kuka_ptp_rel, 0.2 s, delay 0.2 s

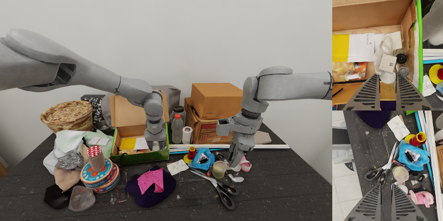R joints 34 -69 -110 -131 25 -70 63, 271 -260 170, 0 0 -100, 98 -18 0, 28. L joints -35 23 129 -90 -167 18 50, 421 78 93, 23 2 -97, 3 -100 -1, 43. Base. Camera -119 26 649, 87 0 -50, 0 -100 1

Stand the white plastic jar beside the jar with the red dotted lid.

R: GRIP(28.6)
L: PTP_REL {A1 -1.87, A2 1.02, A3 -0.33, A4 -2.37, A5 -1.10, A6 0.02, A7 1.26}
L: GRIP(36.6)
